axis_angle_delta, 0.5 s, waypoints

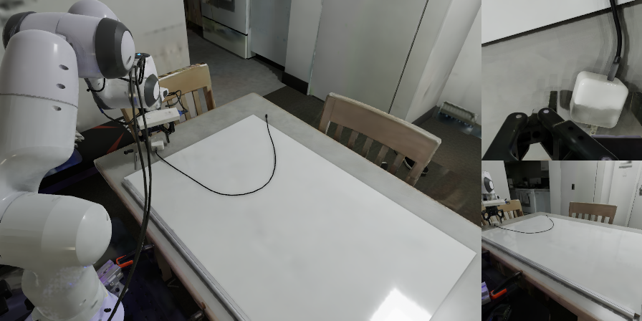R 433 497 14, 0 0 -100, -97 24 0, 75. Camera 54 -450 793, 48 58 -66, 77 -64 0

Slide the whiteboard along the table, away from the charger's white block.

position: 3.9 -1.8 5.2; rotation: 0.00 0.01 1.00 4.6; gripper: 3.5
